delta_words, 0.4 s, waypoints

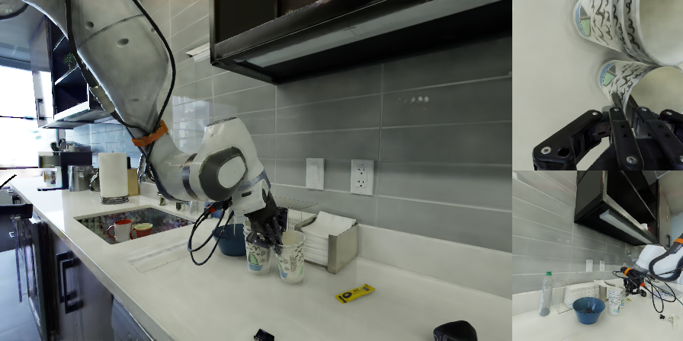R 55 247 615, 35 88 31, 67 -47 57, 7. Camera 348, 0 8 100, 100 0 0

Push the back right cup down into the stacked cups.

R left 4 up 132 near 17 tipnear 3 ccw 3 tipleft 2 open 1
